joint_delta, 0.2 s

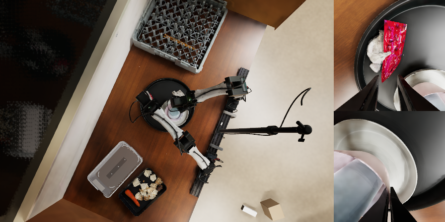R joints 34 105 66 -41 -6 69, 293 -33 59, 9 19 -98, -55 -81 -21, 3. L joints -24 141 132 -72 2 11, 471 39 94, 12 -10 -99, -57 -82 1, 29. Camera 317 151 1511, 4 -9 -100, -92 -39 0

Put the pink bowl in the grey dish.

R502492477519510509497 L503507497500495505501
